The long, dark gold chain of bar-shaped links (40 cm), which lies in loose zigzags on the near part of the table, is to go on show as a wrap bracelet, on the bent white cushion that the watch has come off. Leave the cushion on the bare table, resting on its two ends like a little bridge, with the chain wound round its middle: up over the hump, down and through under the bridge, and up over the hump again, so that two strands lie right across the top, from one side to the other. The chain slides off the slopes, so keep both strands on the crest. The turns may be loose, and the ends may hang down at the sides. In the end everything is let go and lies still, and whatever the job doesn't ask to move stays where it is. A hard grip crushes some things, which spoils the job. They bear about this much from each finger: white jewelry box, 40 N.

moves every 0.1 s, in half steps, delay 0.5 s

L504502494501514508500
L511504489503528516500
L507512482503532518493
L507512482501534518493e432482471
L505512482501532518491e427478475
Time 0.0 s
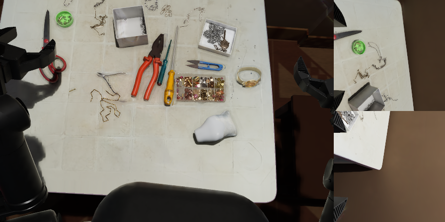C576 R587675330479526594598498522094e571670193 L422676341529556578594499466095e427674226

L505510484503532520494
L509512483501534518493
L507510484501532518495
L505510484503532518494
L509510485503534518495
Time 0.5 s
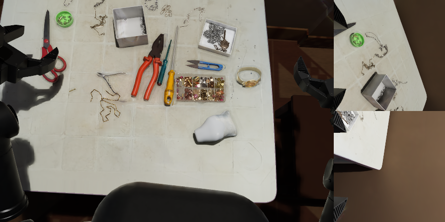C576 R587675330479526594598498522094e571670193 L426677338541558570582512443090e417672221

L507512484503532518494
L509510485503532518495
L509512483501534518494
L509510485503534518495
L509508487503534518494
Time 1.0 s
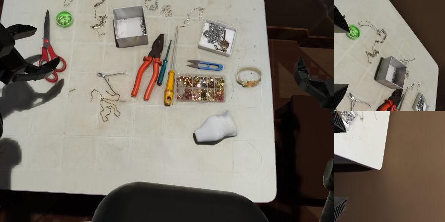C576 R587675330479526594598498522094e571670193 L428678334550564558557526422080e404666219

L511508485503534518495
L511508487503532518493
L511508487503532518495
L509508487503534518494
L509508485503534518500
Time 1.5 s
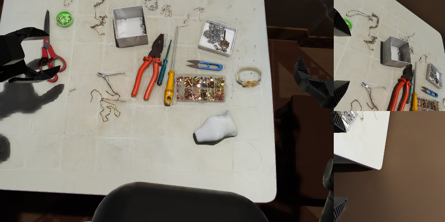C576 R587675330479526594598498522094e571670193 L431680330555571544526535410072e395660221

L509508487503534518494
L511506487503534518495
L511506487503534518493
L509506487503534518495
L509508489503532518493
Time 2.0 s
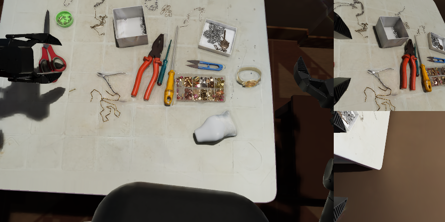C576 R587675330479526594598498522094e571670193 L434682326553579529491539409063e388654226

L509508491503532518495e482464535
L509506491503534518494e482462537
L505506490503534520495
L507508490503534518494
L507508490505534518495
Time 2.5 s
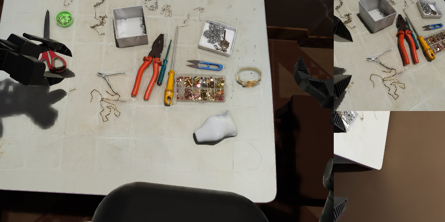C576 R587675330479526594598498522094e571670193 L436684322547587515457537418055e384648233

L507508492505534518494e498474536
L511508493503534516495e498470538
L505506492503534518493
L505508492503534518495
L515522487503534518494
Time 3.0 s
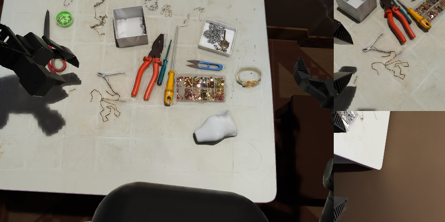C576 R587675330479526594598498522094e571670193 L438686319534594505429529437046e382642242

L519534479503534518495e506486526
L519542479503532514493e502482524
L507540486503526514495
L507536490501520512500
L506520494500512506500
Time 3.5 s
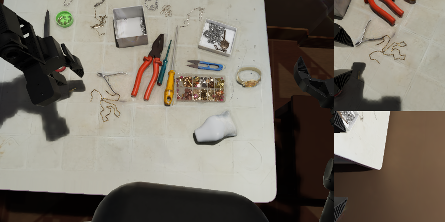C576 R587675330479526594598498522094e571670193 L440689317519598500409517463038e384638251

L504516496502510504500e499486512
L502518498502510506500e497482514
L498518496501510508500
L500514498500508504500
L504514498500508504500
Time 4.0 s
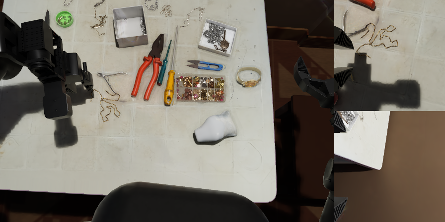C576 R587675330479526594598498522094e571670193 L443698313507600499401506486031e387638256

L502512498502508504500
L502512496500508504500e499488510
L504512496500506502500e499486512
L498506500
hold
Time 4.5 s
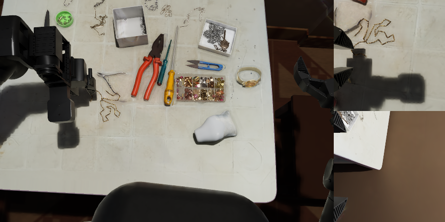C576 R587675330479526594598498522094e571670193 L444702312502600499400502494031e388636258

hold
hold
L502514498500502500487
L506526494500504500487
L507528490500504500490
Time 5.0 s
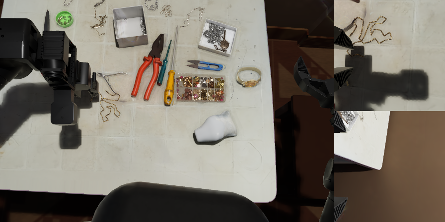C576 R587675330479526594598498522094e571670193 L444705312500600500400500499031e388635260

L507520490
L505516492
L506514494
L504514496
L504512496
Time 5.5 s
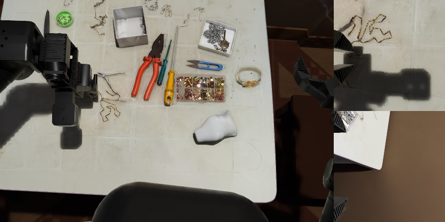C576 R587675330479526594598498522094e571670193 L445707312500600501400500500020e389636259

L502514496
L502514498
L502512498
L502508498
L502504498
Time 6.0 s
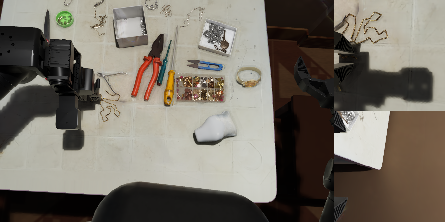C576 R587675330479526594598498522094e571670193 L445711311500600501400500501018e389637259

hold
hold
hold
hold
hold
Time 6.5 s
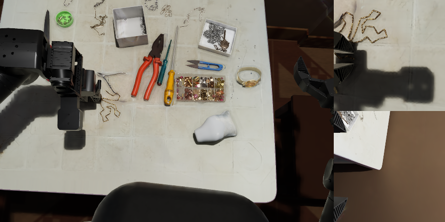C576 R587675330479526594598498522094e571670193 L446713311500600501400500501018e390638259

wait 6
L500506498
L500508498
L500508498
L500508496
L500508496
L500508496
L500508496
L500508496
L500508496
L500508496
L500508496
L500508496
L500508496
L500508496
L498508496
L498504496
L500502496
L500502496498500502495
L500502496498500502495
L500502498498500500495
L498504498500500500495
L498504498500500500495
L500502498500500500495
L500504496498500500495
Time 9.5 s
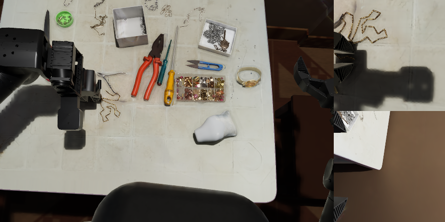C576 R587675330479526594598498522094e571670193 L446713311500600500400500501015e390638259

L500504496498500500495
L500504496
L500502496
L500502496
L500504496
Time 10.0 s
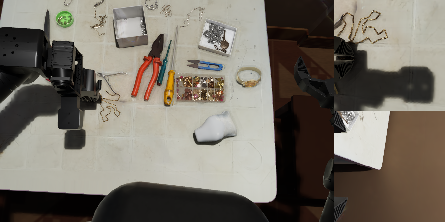C576 R587675330479526594598498522094e571670193 L446713311500600501400500501005e390638259

L500504496500500500509
hold
L500502496
hold
L500502498
L500502498
L500502498
L500502498
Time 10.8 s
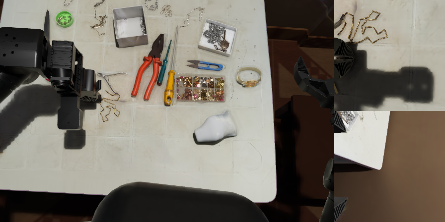C576 R587675330479526594598498522094e571670193 L446713311500600501400500501002e390638260

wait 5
L496482494490508503500
L493460489480514505500
L485452491478516505500
L475458486478518507500
L470468476475518508500e509458539
L468472470473520508500e507454539
L458472467473520510500
L458476465473520508500
L459482459476518506500
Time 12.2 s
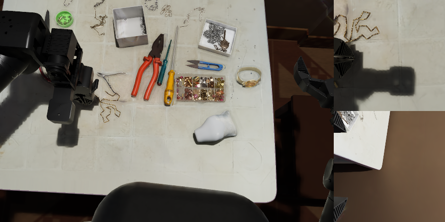C576 R587675330479526594598498522094e571670193 L443707306496599485401498511002e393635265

L455484455480516507500
L451488451488512505500
L449492449492508505500
L466496464496504502500e477472490
L470498464496504500500e480470493
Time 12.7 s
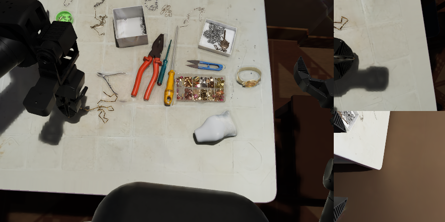C576 R587675330479526594598498522094e571670193 L435701296486591461404497530002e395627271

L459496457494506504500
L468498466496504504500
L472498466496504500500
L470498462496506500500
L468500462494504502500e485476491
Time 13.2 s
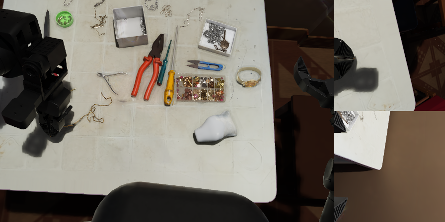C576 R587675330479526594598498522094e571670193 L425700283480586453407498537002e390621270

L483500479e496472504
L483496491500504502500
L485496487
L485498483498502500500
L489498487e496482502
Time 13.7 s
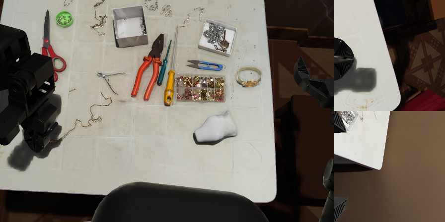C576 R587675330479526594598498522094e571670193 L416700272476583449409499540002e384618265

L491498489e500480506
L490496497500504500500
L492498495
L492498493
L493498491
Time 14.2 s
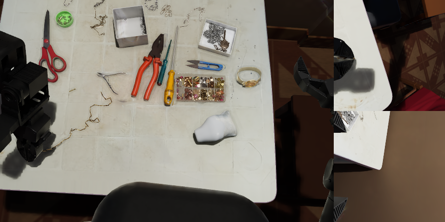C576 R587675330479526594598498522094e571670193 L412700267475581447409499542002e383615264

L496498496
Le503488508
Le505488508
L499496508
L502498504
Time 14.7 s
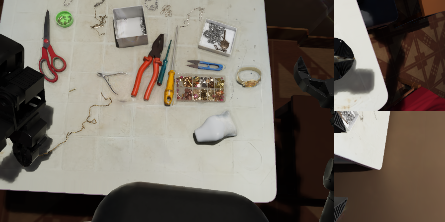C576 R587675330479526594598498522094e571670193 L410700265474581447410500543002e382613264

L502498504
hold
hold
hold
hold
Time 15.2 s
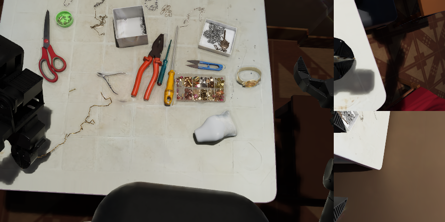C576 R587675330479526594598498522094e571670193 L409700264474581447410500543002e382611264

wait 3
L527500492498484502500
L555500484498468500500
L563500480496464500500
L563500480496462500500
L564500478498462498500
L564498478498462498500
L565498480496462498500
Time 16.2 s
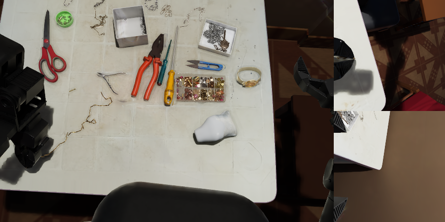C576 R587675330479526594598498522094e571670193 L413700264479581445407499536002e381611264

L565500480496464498500
L567500482496464500500
L569498484496462500500
L569498486498464498500e486510473
L569500486498466498500e490512475
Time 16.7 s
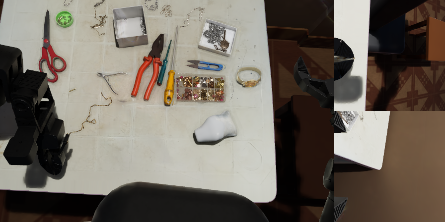C576 R587675330479526594598498522094e571670193 L431700259500580439400501501002e378611259

L547498489498478498500
L547498491496478498500
L564500496496470500500
L549500491498478500500
L549498491498480498500
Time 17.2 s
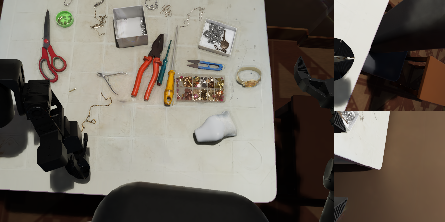C576 R587675330479526594598498522094e571670193 L448700256522579442406501467002e375611254

L562500496498470498500
L550498495498478500500
L553498493496480500500
L566500498498472498500
L551500493498480498500e506518504
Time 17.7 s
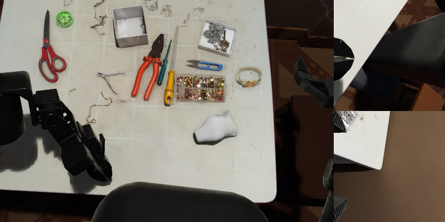C576 R587675330479526594598498522094e571670193 L462700255535577447416502446002e375613253

L551500493496478500500e510522507
L566502498496470500500
L553498491498480498500
L552500495498480498500
L564504500496470500500
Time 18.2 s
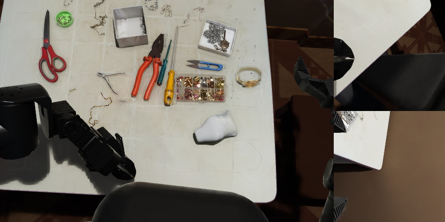C576 R587675330479526594598498522094e571670193 L477701256547577457431502427002e376615255

L550502495498480498500
L550504495498488498500
L564508502498484500500
L572508503498486500500
L570510503498488500500e553554523
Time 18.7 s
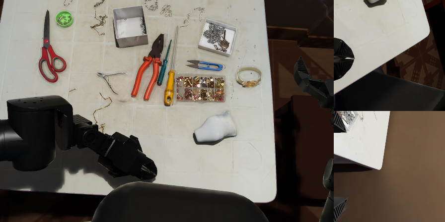C576 R587675330479526594598498522094e571670193 L491701257557576469451501413002e380620259

L570514507498488500500e555558518
L572512505496488498500
L570514509498488498500
L570516509498486500500
L540510503498492500500
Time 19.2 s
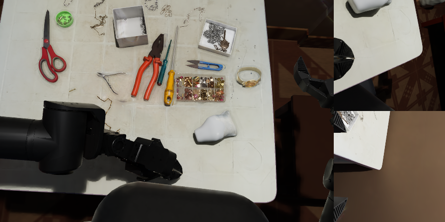C576 R587675330479526594598498522094e571670193 L507703257562575477465500406002e390628267

L536506502498494500500
L542510507500492500500
L544508503498492498500e538536495
L522508501e521524491
L520506501
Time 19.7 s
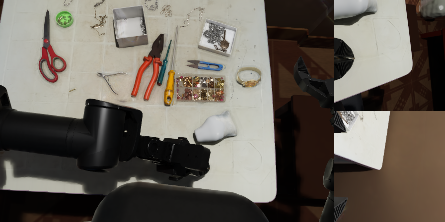C576 R587675330479526594598498522094e571670193 L524706259564575483475500403002e405640271

L522506503500496500500
L522506501
L518506499498496502500
L516504501
L514502501
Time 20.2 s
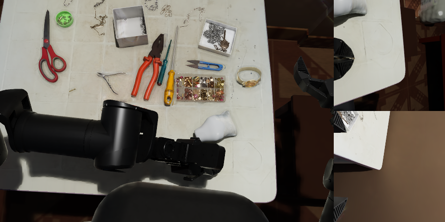C576 R587675330479526594598498522094e571670193 L532708261566574486480499402002e412646271

L512504501500498500500
L512506501500496500500
L510504499
L506502498
hold
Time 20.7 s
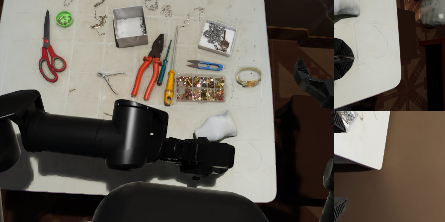C576 R587675330479526594598498522094e571670193 L537709261566575488483499401002e417648271

hold
hold
hold
hold
hold
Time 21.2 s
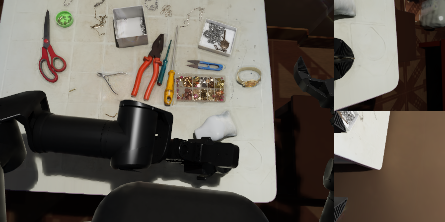C576 R587675330479526594598498522094e571670193 L539709262566574489484500401002e419649271

L500502500498500500519
L500502500498500500519
L500500500500500500514
L500498498500500500505
hold
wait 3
